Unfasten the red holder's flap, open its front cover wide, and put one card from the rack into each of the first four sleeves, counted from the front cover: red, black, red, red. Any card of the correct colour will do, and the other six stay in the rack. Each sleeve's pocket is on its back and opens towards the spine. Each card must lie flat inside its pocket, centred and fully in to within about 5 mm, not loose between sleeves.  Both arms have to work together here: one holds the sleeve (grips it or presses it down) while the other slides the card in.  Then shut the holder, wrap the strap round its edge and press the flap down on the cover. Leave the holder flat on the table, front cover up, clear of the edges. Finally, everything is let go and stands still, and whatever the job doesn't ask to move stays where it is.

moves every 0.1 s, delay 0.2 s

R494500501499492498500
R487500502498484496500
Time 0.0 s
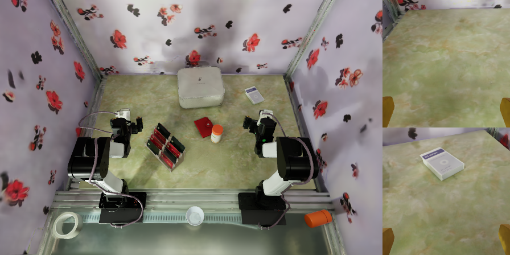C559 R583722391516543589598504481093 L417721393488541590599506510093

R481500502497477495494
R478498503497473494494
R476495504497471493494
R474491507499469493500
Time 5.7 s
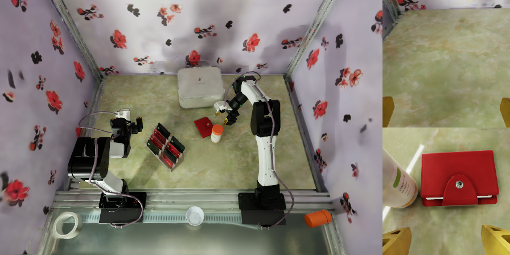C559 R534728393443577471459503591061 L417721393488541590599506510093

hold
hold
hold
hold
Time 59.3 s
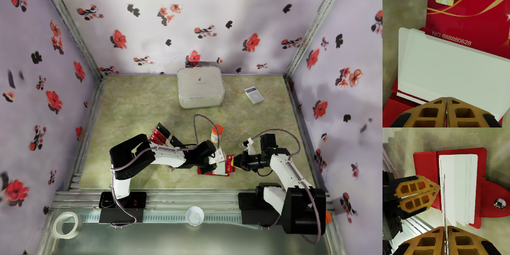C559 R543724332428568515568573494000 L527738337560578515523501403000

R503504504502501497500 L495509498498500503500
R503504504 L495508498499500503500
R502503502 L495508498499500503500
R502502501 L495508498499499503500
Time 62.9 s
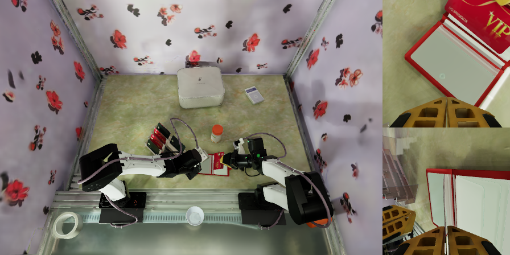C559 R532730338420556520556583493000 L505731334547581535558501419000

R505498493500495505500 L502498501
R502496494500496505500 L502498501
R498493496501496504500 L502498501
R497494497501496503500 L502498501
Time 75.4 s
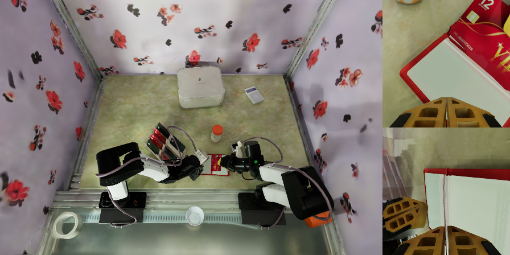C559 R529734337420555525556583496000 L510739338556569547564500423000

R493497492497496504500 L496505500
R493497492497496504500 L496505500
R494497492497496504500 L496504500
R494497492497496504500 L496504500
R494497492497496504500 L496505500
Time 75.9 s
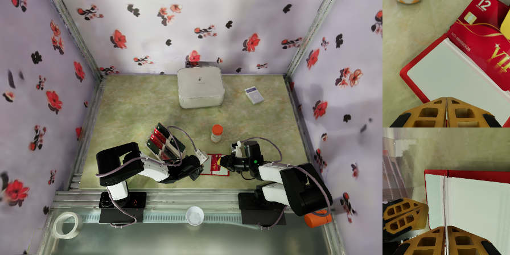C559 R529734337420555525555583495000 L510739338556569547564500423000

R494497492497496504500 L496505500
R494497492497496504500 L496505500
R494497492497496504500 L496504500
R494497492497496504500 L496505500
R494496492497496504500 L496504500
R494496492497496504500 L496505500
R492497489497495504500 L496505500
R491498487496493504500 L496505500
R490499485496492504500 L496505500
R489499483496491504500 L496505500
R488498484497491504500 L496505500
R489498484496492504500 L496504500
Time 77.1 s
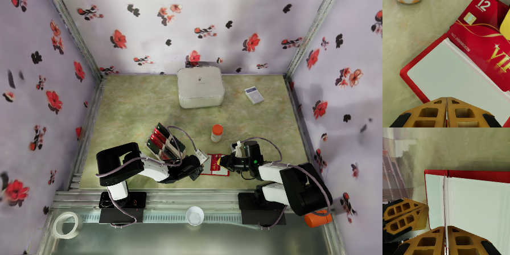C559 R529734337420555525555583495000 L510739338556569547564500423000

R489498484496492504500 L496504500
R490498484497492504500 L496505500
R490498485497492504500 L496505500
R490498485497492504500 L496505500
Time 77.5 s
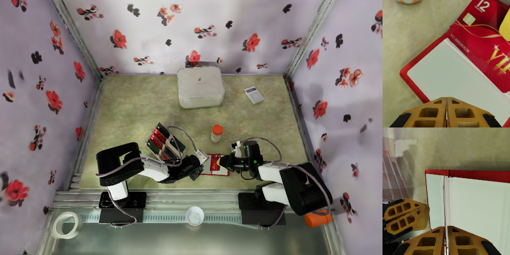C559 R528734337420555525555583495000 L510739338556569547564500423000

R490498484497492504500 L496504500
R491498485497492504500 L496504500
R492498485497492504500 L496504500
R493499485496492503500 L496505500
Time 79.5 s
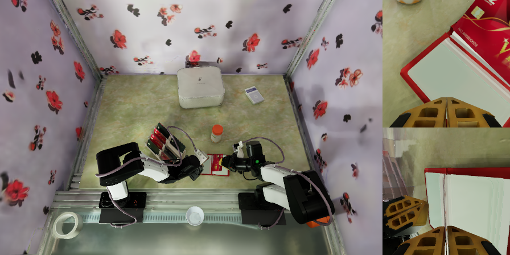C559 R530734337421555525556583494000 L510739338556569547564500423000

R492492495498496505500 L496505500
R493492495498496505500 L496505500
R493492496498496505500 L496505500
R493493496498496505500 L496504500
R493493496498497504500 L496504500
R494493497499497504500 L496505500
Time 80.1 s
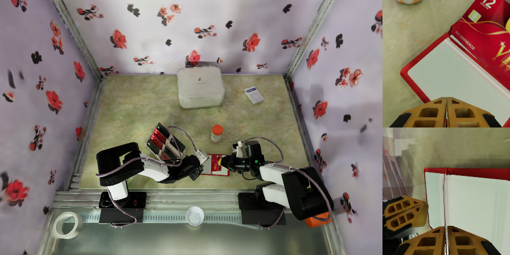C559 R530734337420555524556583495000 L510739338556569547564500423000

R495493499500497503500 L496504500
R497493501501498503500 L496505500
R497494502502498502500 L496504500
R498494503503499502500 L496505500
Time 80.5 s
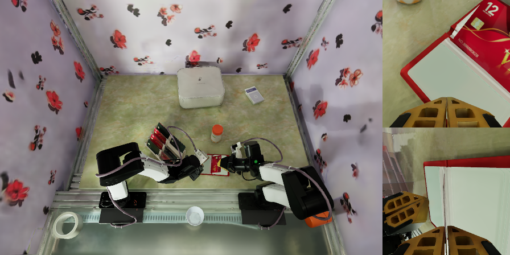C559 R529734335419555520554583492000 L510739338556569547564500423000

R498494505503499502500 L496505500
R498494505503500502500 L496505500
R498495506504500501500 L496505500
R499496505503500501500 L496504500
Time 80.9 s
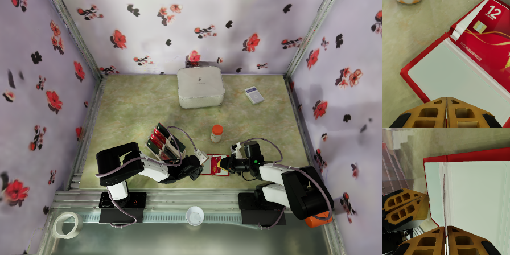C559 R529734334418554519554584491000 L510739338556569547564500423000

R499496505503500501500 L496505500
R499496505503500501500 L496505500
R499497503 L496504500
R499498503 L496505500
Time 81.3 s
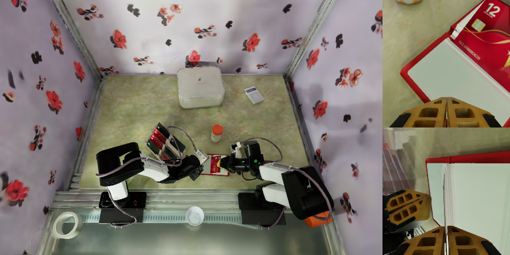C559 R528733334418554519553584492000 L510739338556569547564500423000

R500498502 L496505500
L496504500
L496504500
L496504500
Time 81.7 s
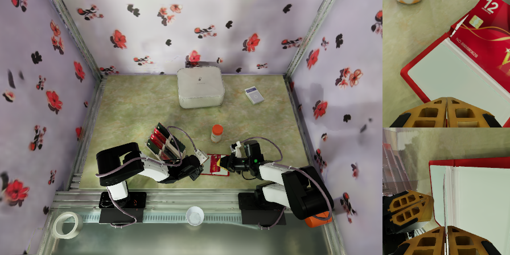C559 R528733335418553520553585493000 L510739338556569547564500423000

R500503501 L496504500
R499505501 L496504500
R499507501 L497504500
R499508501 L496505500
R500508500 L496504500
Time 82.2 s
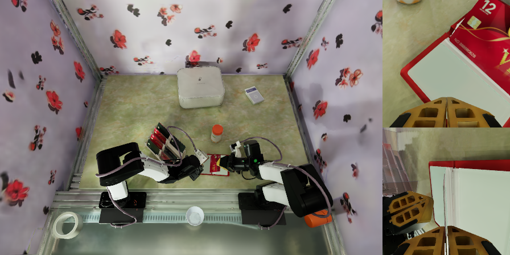C559 R528733336418553520553585494000 L510739338556569547564500423000

R500508499 L496504500
R501506497 L496505500
R502506496 L496504500
R502507494 L496504500
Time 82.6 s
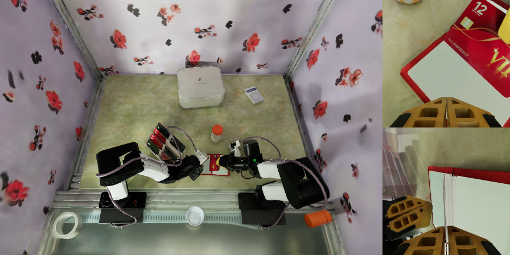C559 R527734337417552521552585495000 L510739338556569547564500423000

R502507494 L496505500
R503508493497501498500 L497504500
R503508493497501498500 L497504500
R502507494497501498500 L496504500
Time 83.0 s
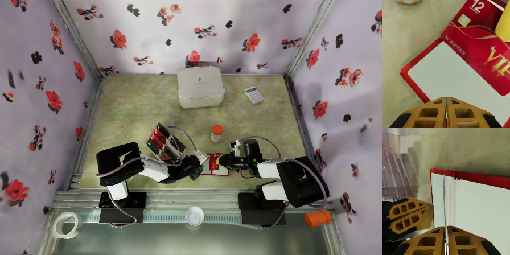C559 R527734338417551522552585496000 L510739338556569547564500423000

R502506494497501498500 L496504500
R502506494497501498500 L496505500
R503507495497501498500 L496505500
R503506495497501498500 L496504500
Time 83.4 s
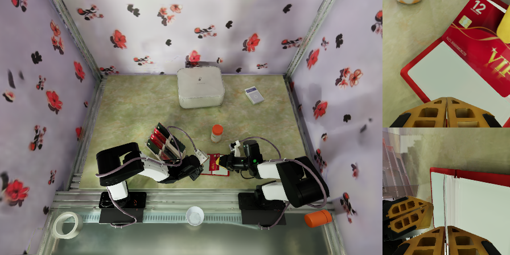C559 R527734337417551522551586497000 L510739338556569547564500423000

R503506496497501498500 L496504500
R503506496497501498500 L496505500
R502505496497500498500 L496504500
R502504497 L496504500
R502504497 L496504500
R502504497 L496504500
R502504497 L496504500
R502504497 L496505500
R501504497 L497504500
R501503497 L496504500
R501503497 L496504500
R501503497 L496505500
R501503498 L497505500
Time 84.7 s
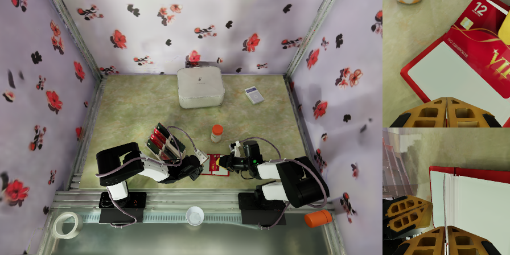C559 R527734337417551522552586496000 L510739338556569547564500423000

R501503498 L496504500
R501503498 L496504500
R501503498 L496504500
R501503498 L497504500
R501503498 L497504500
R501504495 L496504500
R500505492497499499500 L497504500
R500506492497499499500 L497504500
R500507490497499499500 L496504500
R501509489496499498500 L497504500
R502509489496499498500 L497504500
R502508490496499498500 L497504500
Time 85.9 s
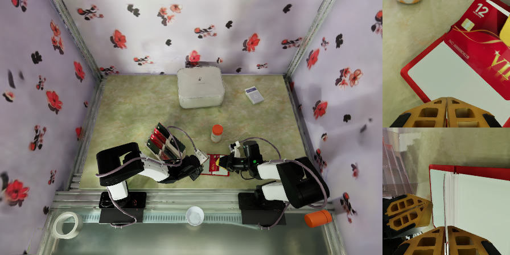C559 R527734336417551521552586497000 L510739338556569547564500423000

R502509490496499498500 L496504500
R502509490496499498500 L497504500
R502509490496499498500 L497504500
R502509490496499498500 L497504500
R502508490496499498500 L497504500
R502508490496499498500 L497504500
R502508490496499498500 L497504500
R502509490496499498500 L497504500
R502509490496499498500 L497504500
R502509490496499498500 L497504500
R502508490496499498500 L497504500
R503503492497501496500 L496504500
R504499495498503493500 L497504500
R504502496498503493500 L497504500
R502504500499503496500 L497504500
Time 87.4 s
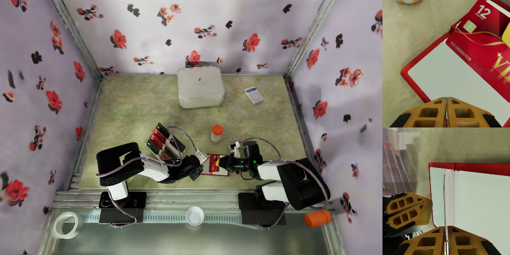C559 R527734335418554521554584496000 L510739338556569547564500423000

R500504504 L497504500
R500503504 L496505500
R500501505 L497504500
R500501505 L497504500
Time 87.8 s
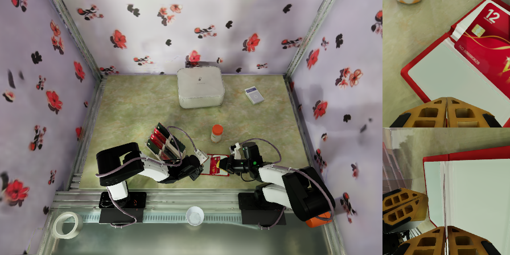C559 R528735334420556521556583494000 L510739338556569547564500423000

R500501505 L497504500
R500501505 L497504500
R500501505 L497504500
R500501505 L497504500
R500501505 L496505500
R500501505 L497504500
R500501505 L497504500
R500501505 L497504500
R500501505 L497504500
R501500508504502499500 L497504500
R501499511506502498500 L496505500
R501500511506502498500 L497504500
R501500510506502498500 L497504500
R501501510505503498500 L497504500
R502501510505503498500 L497504500
R502501510505503498500 L497504500
R502501510505503498500 L497504500
R502501510505502498500 L496504500
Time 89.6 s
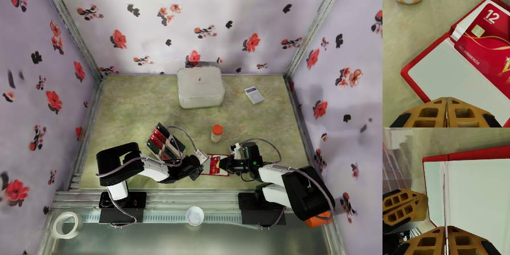C559 R528735334420556521556583493000 L510739338556569547564500423000

R502501510505502498500 L497504500
R502501510505503498500 L497504500
R502501510505503498500 L497504500
R502501510505503498500 L497504500
R502501510505503498500 L497504500
R502501510505503498500 L497504500
R502501510504503498500 L497504500
R502501510504503498500 L497505500
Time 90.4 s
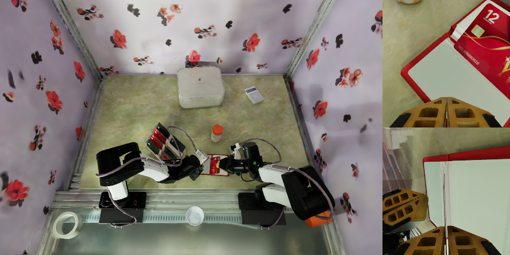C559 R528735334419555521555583494000 L510739338556569547564500423000

R502501510504503498500 L497504500
R501499511506503498500 L496504500
R501498513507503498500 L497504500
R501498513507503498500 L497504500
R501498513507503498500 L497504500
R501498513507503498500 L497504500
R501499512506503498500 L497504500
R501500510505502499500 L497504500
R500501507503501499500 L497504500
R500501507503501499500 L497504500
R501500507503502499500 L497504500
R501500507504502499500 L497504500
R501500507504502498500 L497504500
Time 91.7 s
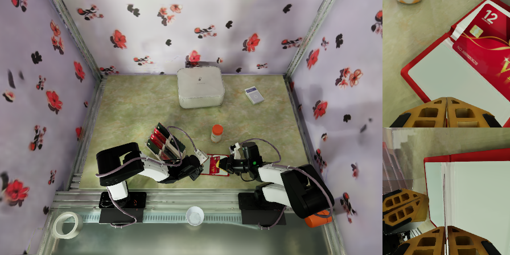C559 R527735334419555521555583494000 L510739338556569547564500423000

R501500507504502498500 L497504500
R501500507503502498500 L497504500
R501501507503502498500 L497504500
R501501507503502498500 L497504500
R501501507503502498500 L497504500
R501500507503502498500 L497504500
R501500507503502498500 L497504500
R501500507503502498500 L497504500
R501501506503502498500 L497504500
R502501510504503498500 L497504500
R502500512506504497500 L497504500
R503499515507504497500 L497504500
R503499515507504497500 L497504500
R504501515507505496500 L497504500
R504500516507505496500 L497504500
R504500515507505496500 L497504500
R504501515506505496500 L497504500
R504501515506505496500 L497504500
R504501515506505496500 L497504500
R504500515507505496500 L497504500
R504500515507505496500 L497504500
R504501515507505496500 L497504500
R504501515506505496500 L497504500
R505501515506505496500 L497504500
R504501515507505496500 L497504500
R504501515507505496500 L497504500
R504501515506505496500 L497504500
R504495511503503497500 L497504500
R504491507500501498500 L497504500
R503493508 L497504500
R501496507 L497504500
R500496508 L497504500
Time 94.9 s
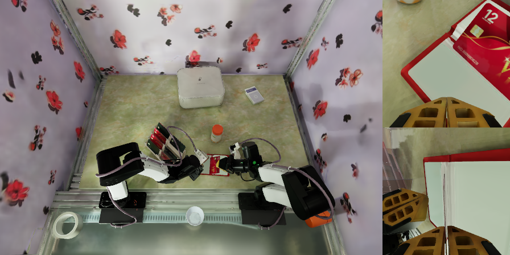C559 R527735334420556520556582494000 L510739338556569547564500424000

R500496508 L497504500
R500495509 L497504500
R500495509 L497504500
R500494509 L497504500
R499494509 L497504500
R499495509 L497504500
R500496508 L497504500
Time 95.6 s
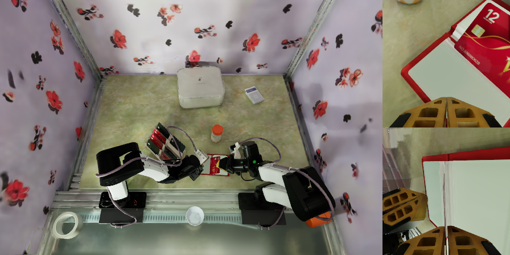C559 R528734334420557519557582493000 L510739338556569547564500424000

R499495508503501501500 L497504500
R499495508503501500500 L497504500
R499496507 L497504500
R499496507 L497504500
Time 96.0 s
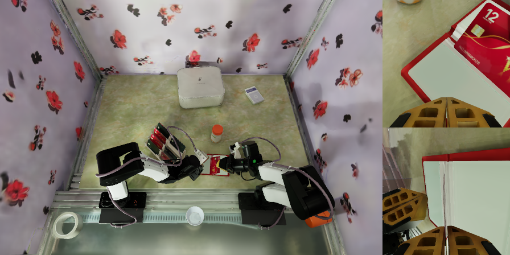C559 R528734334420557518557582493000 L510739338556569547564500424000

R500497506 L497504500
R500497505 L497504500
R500497504 L497504500
R499497503 L497504500
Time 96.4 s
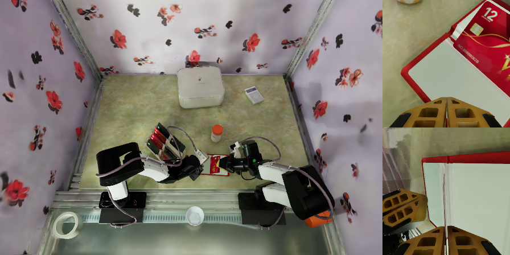C559 R528734335421558519558581493000 L510739338556569547564500424000

R499497502 L497504500
R499497502 L497504500
R499497502 L497504500
R499497502 L497504500
R499497501 L497505500
R499497501 L497504500
R499497501 L497504500
R498498501 L497504500
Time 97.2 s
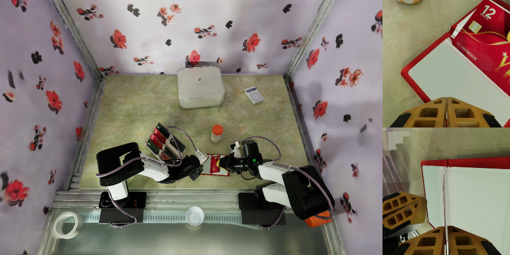C559 R528734335421558520558581493000 L510739338556569547564500424000

R498498500 L497504500
R498498500 L497504500
R498498500 L497504500
R496498500500498501500 L497504500
R493499500499497501500 L497504500
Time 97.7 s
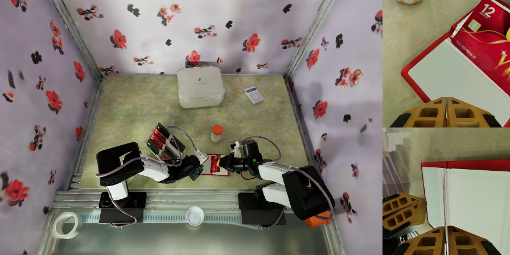C559 R528734335422559521558581493000 L510739338556569547564500424000

R494499500 L497504500
R496499501500498501500 L497504500
R497499499 L497504500
R497499498 L497504500
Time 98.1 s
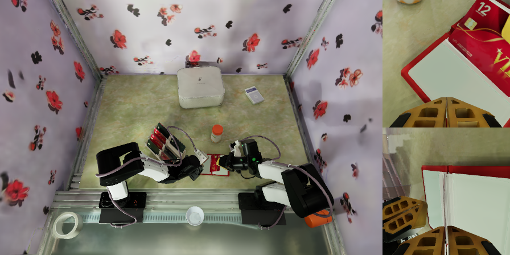C559 R528734336422559521558581492000 L510739338556569547564500424000

R497499498 L497504500
R497499498 L497504500
R497499498 L497504500
R497499498 L497505500
R497499499 L497504500
R497499499 L497504500
R498499499 L497504500
R499499499 L497504500
R499500499 L497504500
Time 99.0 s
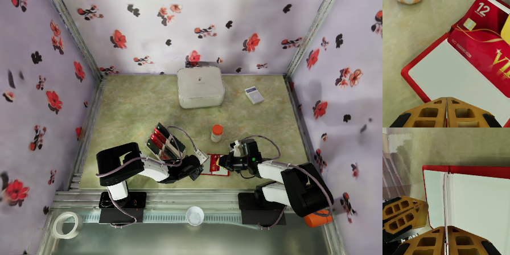C559 R527734337421558520558581493000 L510739338556569547564500424000

L497504500
L497504500
L497504500
L497504500
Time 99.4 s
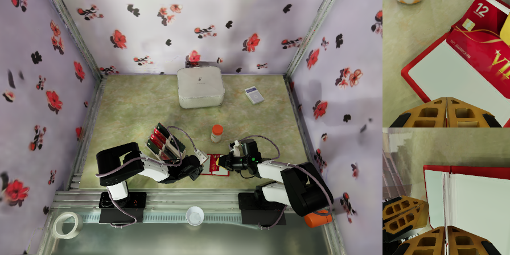C559 R527734337421558520558581493000 L510739338556569547564500424000

L497504500
L497504500
L497504500
R499500497 L497504500
R497501495499498500500 L497504500
R498500496 L497504500
R499500498 L497504500
L497504500
L497504500
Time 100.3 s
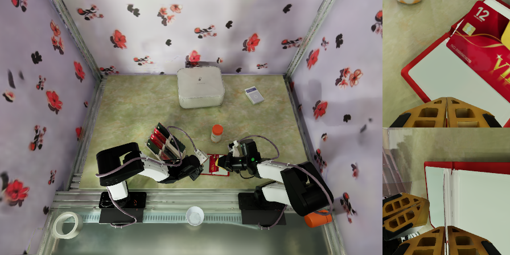C559 R527734336421558519558581494000 L510739338556569547564500424000

L497505500
L497504500
L497504500
L497504500
L497505500
L497504500
L497504500
L497504500
L497504500
L497504500
L497504500
R499501500499499499500 L497504500
R497501500 L497504500
R495501502 L497504500
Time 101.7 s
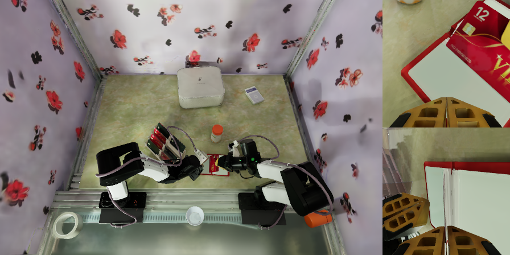C559 R526734336421558518558581494000 L510739338556569547564500424000

R494500504502500500500 L497504500
R494499505 L497504500
R495499504 L497505499
R496499504 L497505499
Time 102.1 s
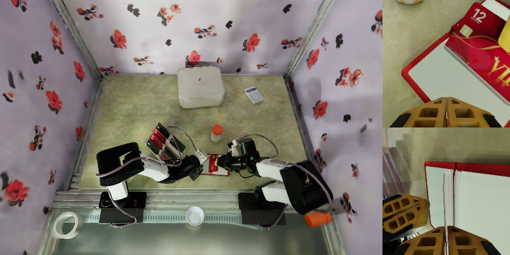C559 R526734336421559517559580495000 L510739338556568547565500424000

R497499504 L496505499
R497499504 L497505499
R497499504 L497505499
R497499504 L497505499
R498499504 L496505499
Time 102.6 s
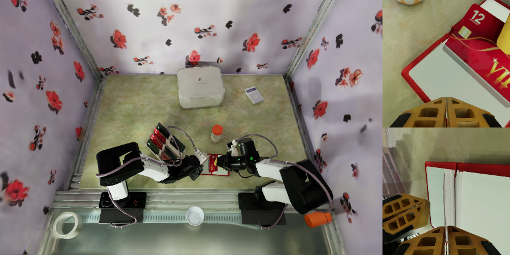C559 R525734336421559517559580495000 L510739338556568547565500424000

R498499504 L497505499
R499499504 L497505499
R499499504 L496505499
R499499503 L497505499
R499499503 L496505499
R499499504 L497505499
R499499504 L497505499
R499499503 L496505499
R499499503 L497505499
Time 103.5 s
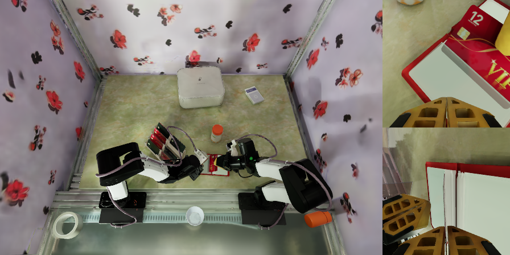C559 R525734336421559517559581495000 L510739338556568547565500424000

R499498502500502502500 L496505499499500503500
R500498501499502504500 L497505499
R500497500499502505500 L498505499
R500495500499502506500 L500505499
R500495500499502507500 L501505499499500503500
R500494499499502509500 L503505499
R499494499500501509500 L504505499
